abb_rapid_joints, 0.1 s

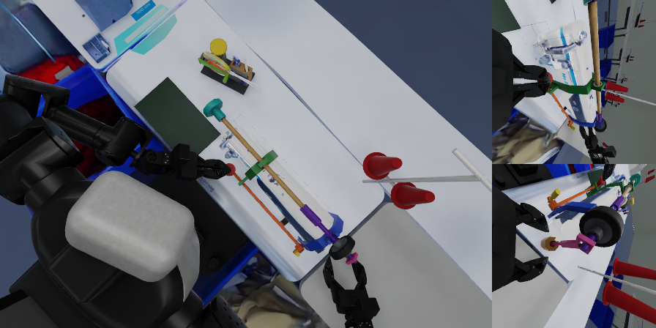R joints -4 -103 66 -94 -66 -35 27, 311 -459 123, 51 52 -68, 71 -70 0, 66. L joints 7 60 -52 -143 47 18 27, 252 -3 142, 56 -66 -49, -66 -72 22, 0. Camera 263 -78 1104, 5 5 -100, 71 -70 0
T_ROB_R: MoveAbsJ [-3.6,-103.3,66.3,-94.5,-65.9,-34.5,27.4], vmax, fine, tool0;
T_ROB_R: g_MoveTo 65.8;
T_ROB_L: MoveAbsJ [7.5,59.8,-51.6,-143.3,46.7,17.8,27.0], vmax, fine, tool0;
T_ROB_L: g_MoveTo 0.0;

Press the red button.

T_ROB_R: MoveAbsJ [-3.2,-107.4,69.8,-94.9,-68.4,-39.1,29.6], vmax, fine, tool0;
T_ROB_R: g_MoveTo 66.6;
T_ROB_L: MoveAbsJ [7.9,59.0,-52.3,-140.7,45.3,16.3,25.5], vmax, fine, tool0;
